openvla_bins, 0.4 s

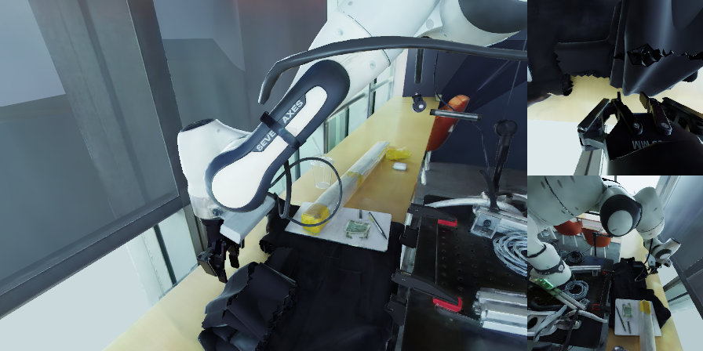R -80 221 595, 12 92 38, -46 39 -79, 46. Camera 515, -9 -91 -41

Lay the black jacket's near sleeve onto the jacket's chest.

137 74 90 128 129 128 132
